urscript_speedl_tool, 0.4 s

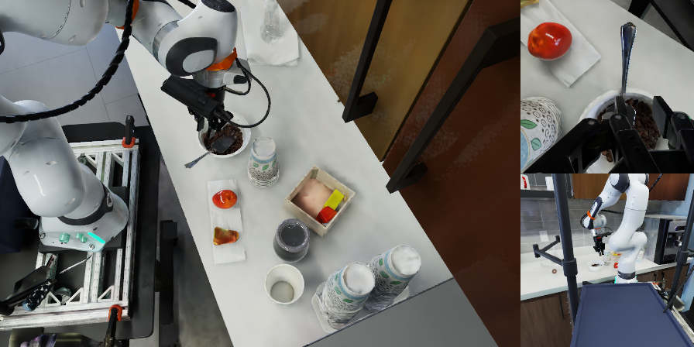R -138 891 573, -17 96 -23, -81 -1 58, 30. Camera 1049, 0 89 45, 100 0 0

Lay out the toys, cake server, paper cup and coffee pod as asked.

speedl(in_tool([0.021, -0.003, 0.127, -0.03, -0.05, 0.04]), a=5)
rq_move(168)
